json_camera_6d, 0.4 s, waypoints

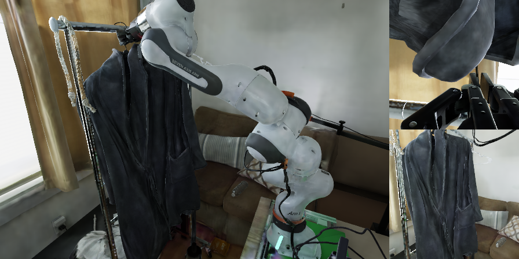R -269 -331 811, -71 5 70, -66 29 -69, 7. Camera 1145, 0 -93 -38
{"arm": {"position": [-0.269, -0.331, 0.811], "rotation": [0.235, 0.956, 0.175, -0.662, 0.289, -0.691], "gripper": 0.007}}

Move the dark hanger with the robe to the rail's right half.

{"arm": {"position": [-0.193, -0.381, 0.935], "rotation": [0.229, 0.957, 0.176, -0.668, 0.286, -0.687], "gripper": 0.000}}
